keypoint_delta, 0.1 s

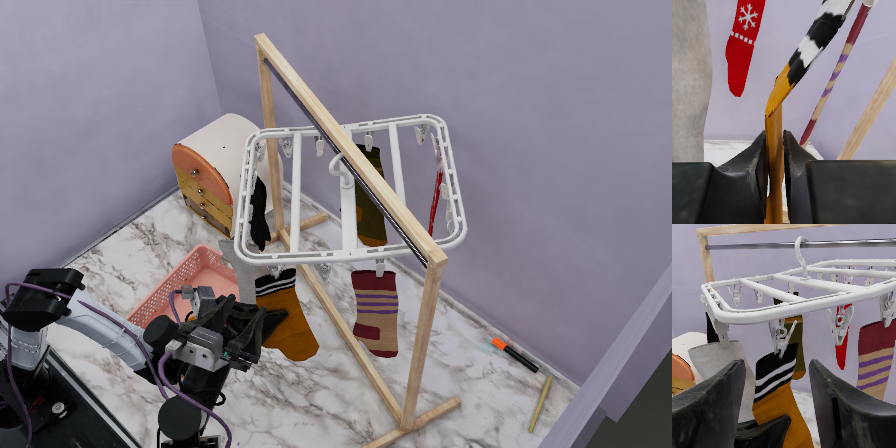R -138 895 592, 36 -43 83, 92 0 -40, 49. L -100 1054 689, 78 -42 47, 34 -35 -87, 11. Camera 1371, 0 76 65, 100 0 0

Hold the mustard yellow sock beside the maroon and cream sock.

R500500500496500502504500498 L507506494500508508508500488
